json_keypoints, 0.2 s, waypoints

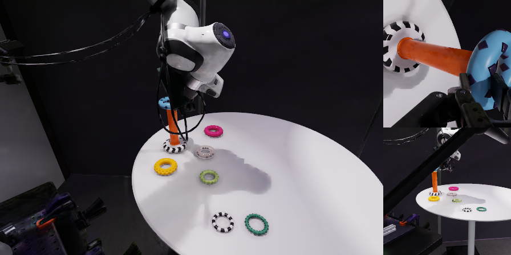R 623 62 222, 12 68 -72, 13 71 70, 28. Camera 180 -472 501, 61 63 -48, 71 -70 -1
{"arm": {"points": [608.3, -20.3, 308.5, 619.8, 45.1, 205.7, 626.2, 78.7, 238.9]}}

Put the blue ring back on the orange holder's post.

{"arm": {"points": [611.0, -20.8, 292.9, 624.7, 54.4, 199.8, 627.3, 68.5, 213.7]}}
